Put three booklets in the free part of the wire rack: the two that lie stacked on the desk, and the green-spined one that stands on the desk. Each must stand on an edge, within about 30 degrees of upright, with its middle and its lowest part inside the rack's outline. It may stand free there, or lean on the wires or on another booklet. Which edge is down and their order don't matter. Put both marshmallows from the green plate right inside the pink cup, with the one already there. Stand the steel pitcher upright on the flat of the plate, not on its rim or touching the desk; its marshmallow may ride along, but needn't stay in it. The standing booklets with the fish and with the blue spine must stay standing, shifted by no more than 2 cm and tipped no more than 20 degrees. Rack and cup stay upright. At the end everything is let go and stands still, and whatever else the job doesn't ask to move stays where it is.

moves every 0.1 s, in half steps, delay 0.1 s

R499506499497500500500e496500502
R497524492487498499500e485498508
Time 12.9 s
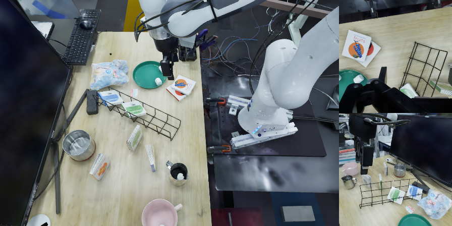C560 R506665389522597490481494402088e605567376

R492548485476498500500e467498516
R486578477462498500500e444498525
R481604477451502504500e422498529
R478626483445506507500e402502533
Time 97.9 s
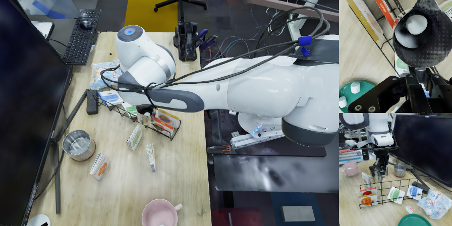C560 R471693377497600503412499452016e574594317

R478482545493506493490
R480488549493506493490
R484492553493506493490
R483494566493508493490
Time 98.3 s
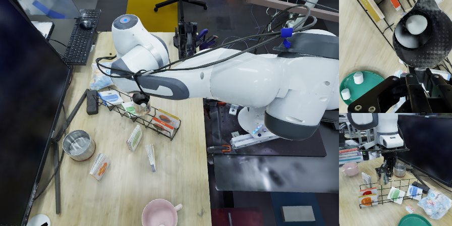C560 R467692388497600504410499456016e566594321

R487492547493506493490
R490498553491506495490
R493502556491506495490
R494508565493508496490
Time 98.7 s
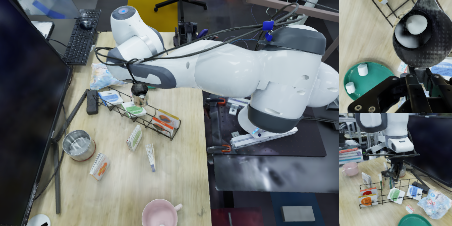C560 R466694399498600503408500460016e559595325

R494504546493504496490
R492506550494506497490
R492510553493506499490
R493516564494508500490e460490558
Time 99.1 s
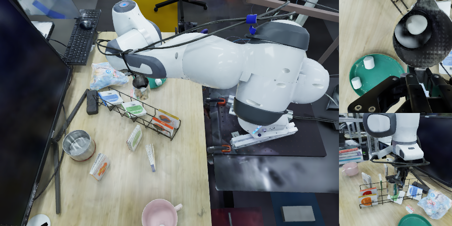C560 R467697409500600503407501464016e552596330

R492512550494506500490
R491512554494506500490
R488514557494506503490
R487516567494508503490
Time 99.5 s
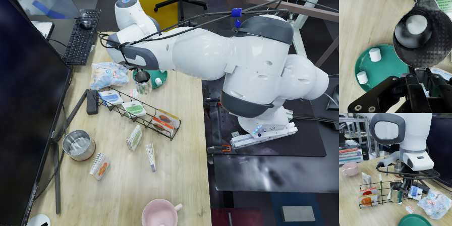C560 R468701420501600503405502468016e546597335

R488510551494506503490
R490512556496506502490
R489514563496508502490
R490522573496508502490
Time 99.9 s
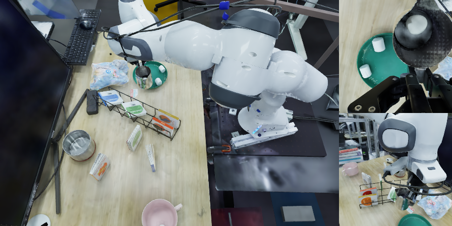C560 R468704430501600501404501472016e541598342

R491516557499506501490
R490518564500508500490
R490522567500508500490
R489526574501508499490
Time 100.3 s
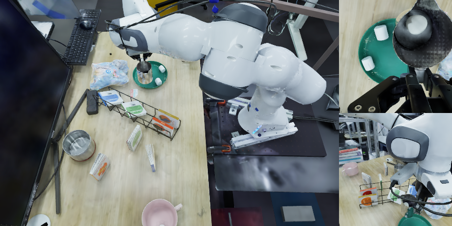C560 R469707440499600500403499477016e536600349

R491522563501506499490
R493520558501506499490
R491516549
R489514542500504497490
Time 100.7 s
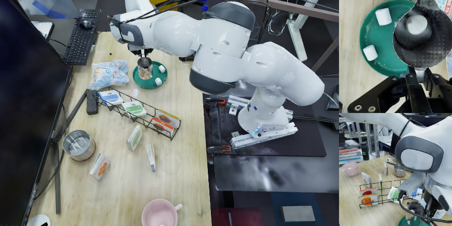C560 R470711450499600500402499481016e531603355

R489512536
R490510532
R491508524499502499490
R491506519
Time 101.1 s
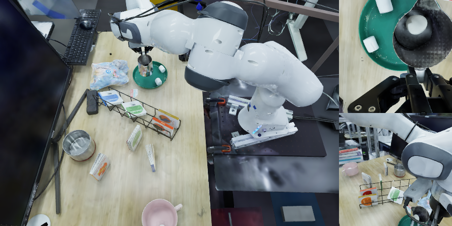C560 R469713455499600501401500483016e529605358

R494504516
R492504515499502499490
R494504516
R493504510
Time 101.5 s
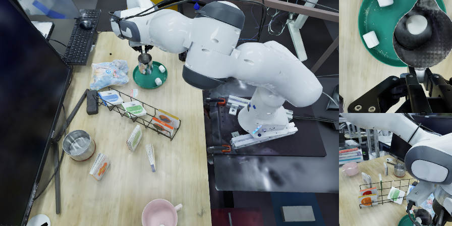C560 R469714458499600501401499484016e527606360

R493502505
R492500500
R491500498
R491500498
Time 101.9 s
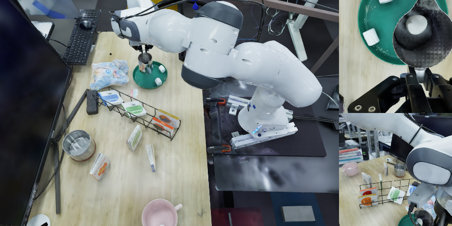C560 R469715460499600501401499485016e527607361

R494500497
R496500499
hold
hold
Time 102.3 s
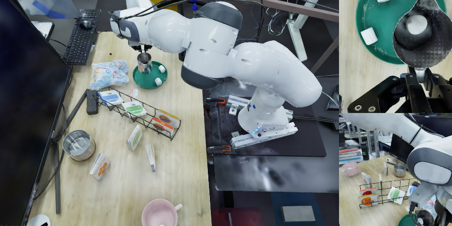C560 R468715460499600501401499484016e527608361

R501498496
R503498497
R503498497
hold
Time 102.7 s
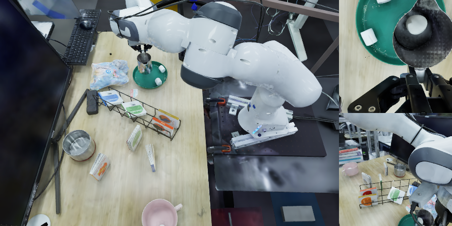C560 R468715459499600500401499484016e526608362

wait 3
R500518503
R499534507
R498544509
R496548510
R493544513
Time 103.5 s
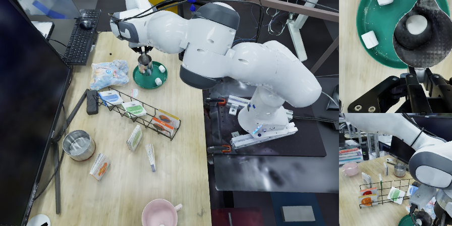C560 R469718459501600499401501484016e525609363

R492538512
R489530512
R489526512504500504490
R489524512506498505490
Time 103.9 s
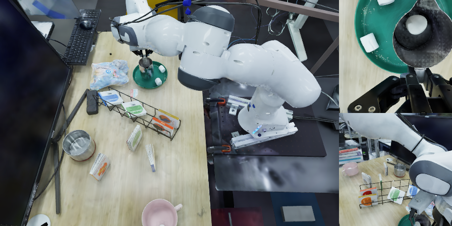C560 R470723459502600498401502485016e524612364

R492524509506498505490
R493524507506498505490
R495520509506498505490
R493514510505498507490
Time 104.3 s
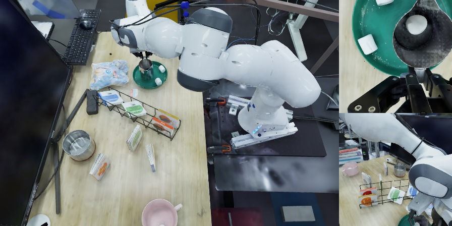C560 R470726459503600498401502485016e523613364

R495510512505498507490
R495506512505498507490
R495506512503498506490
R493506510503498506490
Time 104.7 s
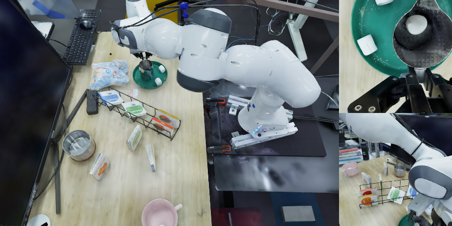C560 R469727459502600498401502486016e523614364

R496506507504498504490
R499504504
hold
hold
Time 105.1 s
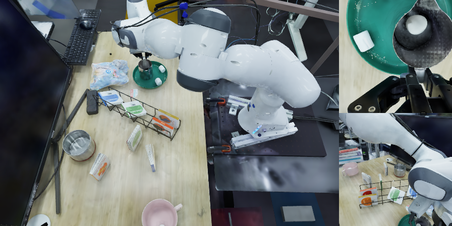C560 R468727460500600500401500485016e523614364

R504500498
R503498497
R501498496
R501498496
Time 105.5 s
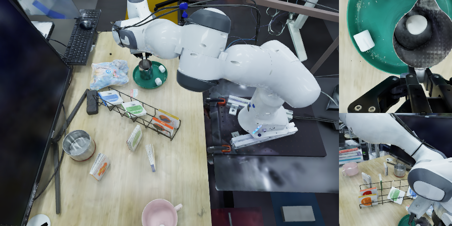C560 R469727461500600500401500485016e523614364

R501498496
hold
hold
hold
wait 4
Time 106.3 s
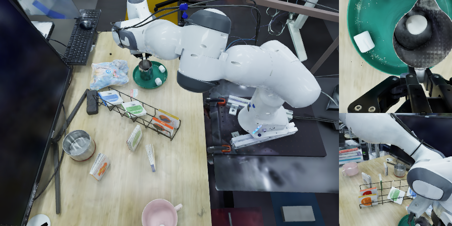C560 R469727460500600501401500484016e523614364

hold
R501498501499500501530
R500498500499500501530
R500498500499500501530
R499498499499500501522
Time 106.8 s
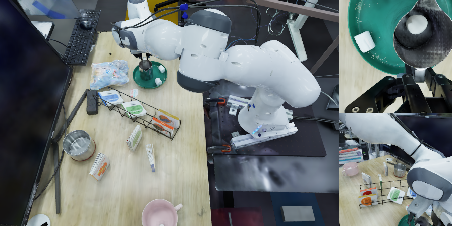C560 R469727460500600501401500485028e523614363

R499500499499500499513
hold
hold
hold
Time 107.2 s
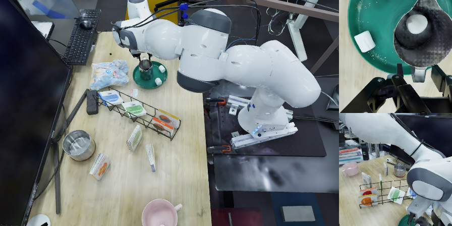C560 R469727460500600501401500485046e523614363

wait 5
R499452499499498499500
R500406500499496499500
R516386474499484501500
R533386443497474503500
R553426416497472503500
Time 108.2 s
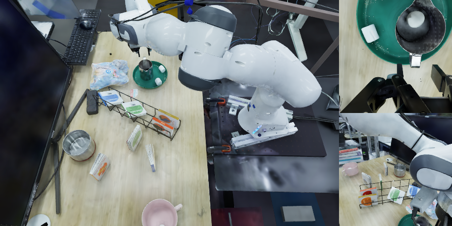C560 R469716461501600502402501480046e526610362

R566466401496472502500
R573494399497474500500
R559504429500480500500
R557512438503478503500
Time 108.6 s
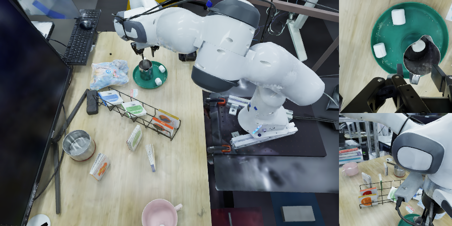C560 R476709448501600498405501467046e534600353

R555518442504476504500
R557520441504474504500
R542514454503480506500
R526522472505482507500
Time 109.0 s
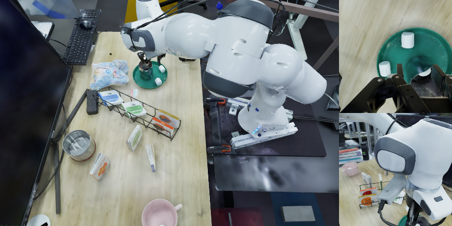C560 R484713438503600498410502457046e539596347

R512528492503484508500
R504534504503486508500
R500534508503490508500
R495530512505492510500
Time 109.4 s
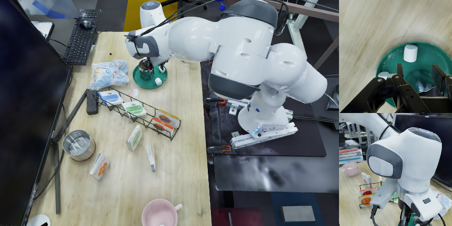C560 R487718434504600498414502449046e541595346

R495524514506494508500
R495520514506494508500
R496520516505494507500
R496520516505496507500
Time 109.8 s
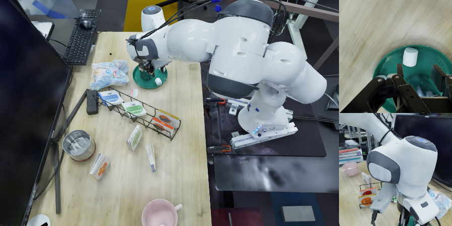C560 R487722433503600498416501446046e540596347

R498520517506496505500
R497514519507498507500
R495508520507498507500
R497504521507500507500
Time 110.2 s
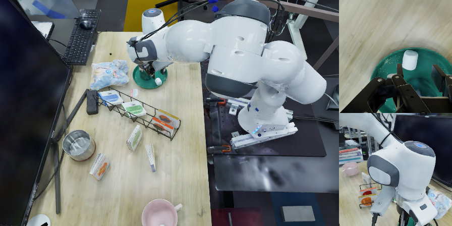C560 R487724433503600497417501444046e539597348

R497502521506500505500
R498502523506500505500
R498502520506500505500
R499502516506500505500
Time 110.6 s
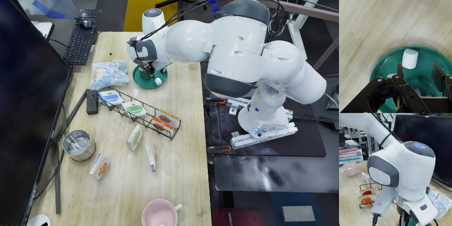C560 R486724433502600498417500444046e539597348

R500502511
R502502504
hold
hold
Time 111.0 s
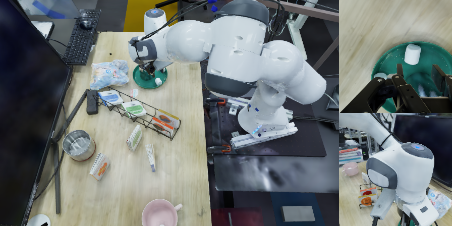C560 R486725435500600500417500444046e538597348

hold
hold
R496524502
R494544503500502500500
R495550506
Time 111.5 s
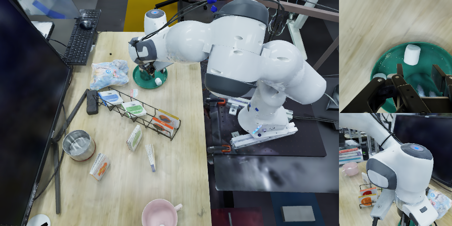C560 R486726435499600500417499444046e538597348

R496552510
R493548513
R491542513503502497500
R491538513
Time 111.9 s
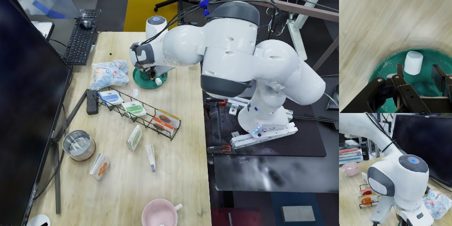C560 R486733434499600499416498445046e535600350

R492532512
R492524512
R495522512
R496522510
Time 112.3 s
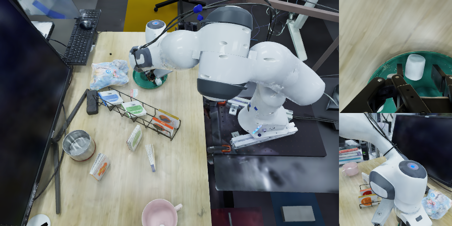C560 R486737434499600499416499446046e533603350

R498524509
R499522507
R496518507
R495512509
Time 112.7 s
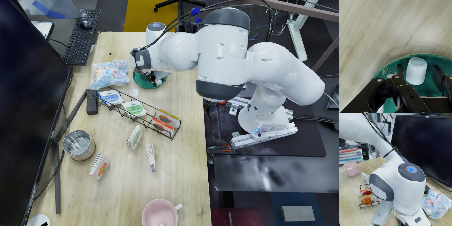C560 R487739434499600499416499446046e532604350

R493508510
R495508512
R496508510
R498508509
R497506506
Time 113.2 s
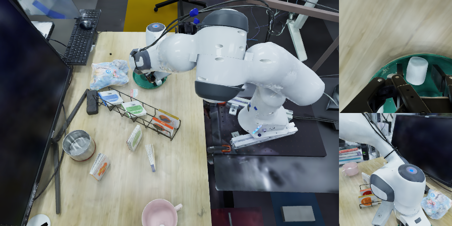C560 R486740435499600500416499446046e532605350

R497504503
hold
hold
R501498496
